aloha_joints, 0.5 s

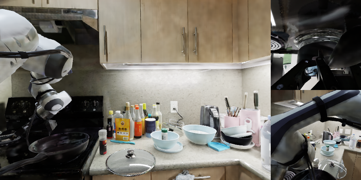R joints 12 45 35 -90 31 120 -111, 410 566 140, -54 55 -63, -71 -70 1, 31. Camera 25 -323 387, 92 40 -1, 40 -92 -2
[0.208, 0.777, 0.617, -1.573, 0.537, 2.101, -1.945, 0.35]

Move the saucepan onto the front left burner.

[0.267, 0.739, 0.572, -1.578, 0.495, 2.131, -1.894, 0.69]
